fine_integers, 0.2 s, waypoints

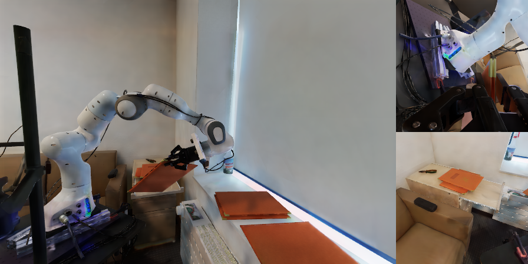R 239 -340 309, -63 73 -27, 34 58 74, 17. Camera -348 -858 546, 86 50 -11, 51 -86 3
23947,-33959,30939,268,-20233,-11706,1677

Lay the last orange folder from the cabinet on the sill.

21430,-37288,36878,-587,-19591,-9090,4
